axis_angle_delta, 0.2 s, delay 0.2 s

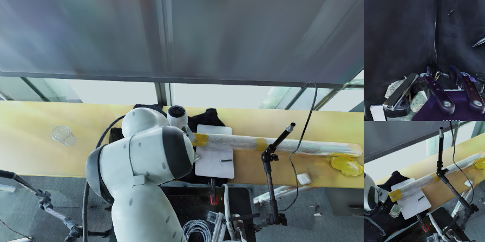R 563 53 30, -1 -2 -100, 100 2 -1, 44. Camera 145 13 1029, 50 3 -87, 6 -100 0

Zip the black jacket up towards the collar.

position: 0.0 0.3 -0.2; rotation: 0.84 -0.33 -0.43 1.1; gripper: 0.0
